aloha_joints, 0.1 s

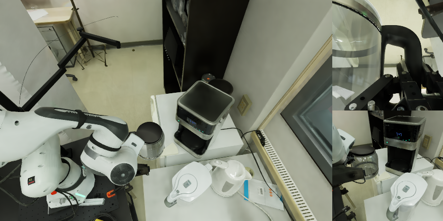R joints 0 -30 -22 -172 38 124 -126, 273 55 184, 2 68 -73, -99 11 7, 20. Camera 325 -369 943, 21 57 -80, 94 -35 0
[0.008, -0.518, -0.392, -2.996, 0.666, 2.170, -2.199, 0.23]

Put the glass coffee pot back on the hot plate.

[0.051, -0.324, -0.495, -2.849, 0.785, 2.167, -2.370, 0.00]
